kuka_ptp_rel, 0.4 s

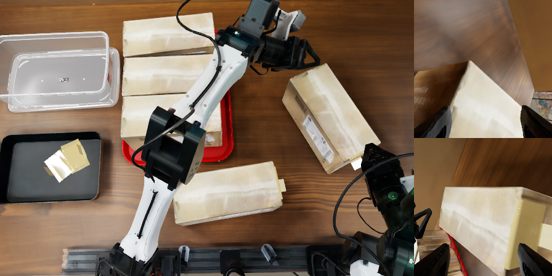R joints -22 17 23 -37 -16 55, 210 -279 188, 87 -4 -50, -47 -41 -78, 56. L joints -30 140 128 -38 47 -24, 447 -167 185, 0 -86 -51, -40 -47 79, 55. Camera 34 67 920, 30 1 -95, -4 -100 -2

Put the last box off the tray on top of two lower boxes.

R: PTP_REL {A1 1.02, A2 1.99, A3 -6.14, A4 8.59, A5 0.78, A6 0.48}
R: GRIP(55.7)
L: PTP_REL {A1 -0.40, A2 3.64, A3 3.21, A4 2.28, A5 0.22, A6 -0.37}
L: GRIP(56.2)
